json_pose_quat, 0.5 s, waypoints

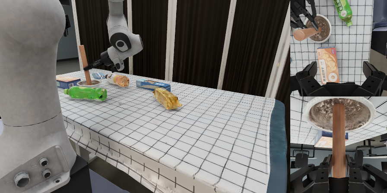R 438 179 125, -45 78 -43, -87 -50 -1, 25. L 331 254 295, 0 -3 -100, -100 -3 0, 85. Camera -121 -656 310, 74 58 -35, 62 -79 0
{"right": {"position": [0.438, 0.179, 0.125], "rotation": [0.270, -0.732, 0.423, 0.461], "gripper": 0.025}, "left": {"position": [0.331, 0.254, 0.295], "rotation": [0.011, 0.716, -0.698, 0.009], "gripper": 0.085}}

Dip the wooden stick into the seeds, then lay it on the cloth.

{"right": {"position": [0.432, 0.130, 0.234], "rotation": [0.237, -0.748, 0.461, 0.414], "gripper": 0.000}}
